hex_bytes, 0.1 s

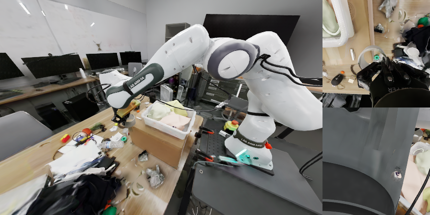R -243 450 442, -1 100 3, -51 2 -86, 7. Camera 789, 1 58 82, 100 -2 0

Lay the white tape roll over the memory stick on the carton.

7FB7E07F87F38097F7FF6
